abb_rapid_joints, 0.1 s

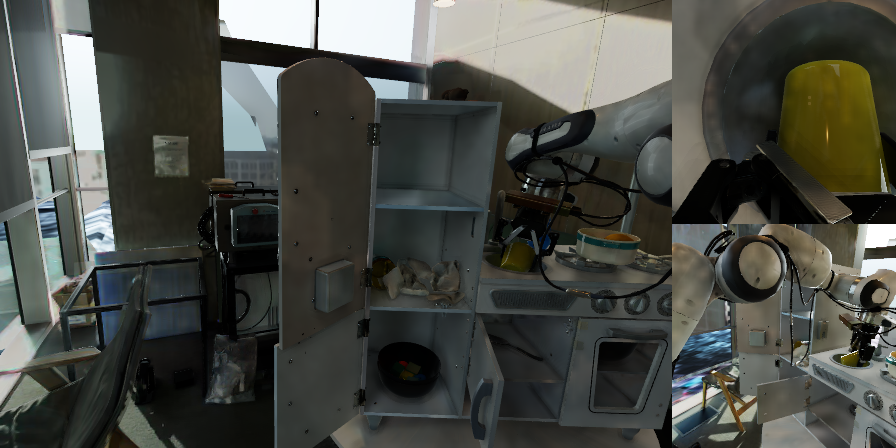R joints -22 32 -9 -72 14 102 27, 642 -303 -2, 6 16 -99, 87 48 13, 72. Camera 37 502 293, 88 -41 -23, -42 -91 3
MoveAbsJ [-22.1,31.8,-9.3,-72.3,14.5,101.9,27.0], vmax, fine, tool0;
g_MoveTo 72.3;

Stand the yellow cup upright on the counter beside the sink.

MoveAbsJ [-19.4,23.2,-11.4,-76.6,8.7,103.6,30.1], vmax, fine, tool0;
g_MoveTo 32.4;
